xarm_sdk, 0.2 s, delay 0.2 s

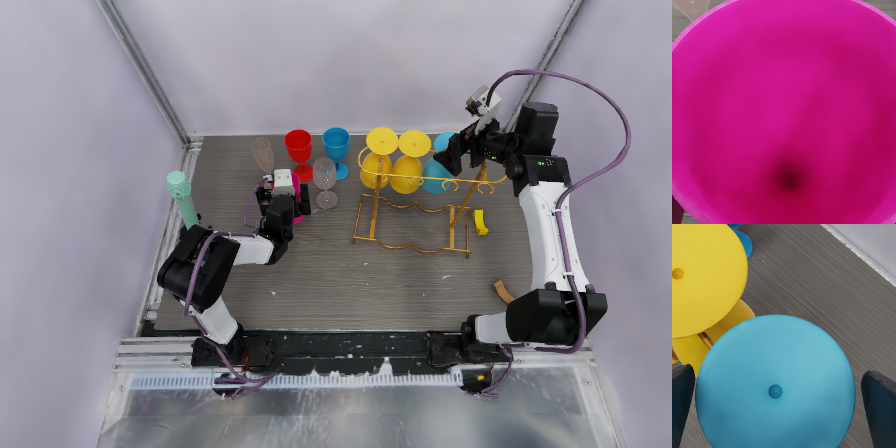R 391 -239 350, 71 61 -34, 68 -73 10, 86. L 421 177 108, 96 6 -26, 6 -100 0, 87. Camera -162 11 973, 49 2 -87, -1 -100 -3
right.set_servo_cartesian([391.2, -238.7, 349.5, 164.0, -69.2, 57.9])
right.set_gripper_position(845)
left.set_servo_cartesian([421.2, 177.3, 107.8, -179.0, -74.7, 2.6])
left.set_gripper_position(845)

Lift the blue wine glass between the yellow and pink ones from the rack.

right.set_servo_cartesian([391.5, -238.8, 349.5, 164.0, -69.2, 57.7])
right.set_gripper_position(791)
left.set_servo_cartesian([421.2, 177.3, 107.8, -179.1, -74.7, 2.5])
left.set_gripper_position(850)
